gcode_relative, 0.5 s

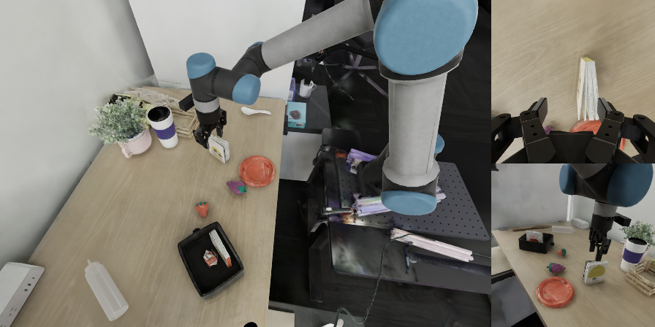R 609 -46 129, -1 0 -100, -50 -86 0, 62. Camera 427 506 766, 7 -58 -81, -99 -12 0

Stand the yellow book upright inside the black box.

G91 G1 X-0.1 Y0.4 Z0.2 A0.0 B0.0 C0.0 S61.7
